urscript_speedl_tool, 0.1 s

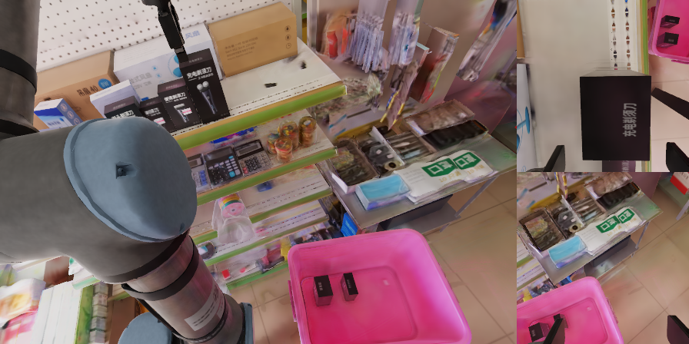R 439 326 177, 16 87 47, 95 -2 -30, 88. L -225 282 590, 0 100 0, 27 0 -96, 87. Camera 468, -12 79 60, 99 16 0

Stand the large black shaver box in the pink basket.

speedl(in_tool([0.000, 0.000, 0.000, 0.00, 0.00, 0.00]), a=5) # right
rq_move(0) # right
speedl(in_tool([0.014, 0.002, 0.031, 0.00, 0.00, 0.00]), a=5) # left
rq_move(0) # left
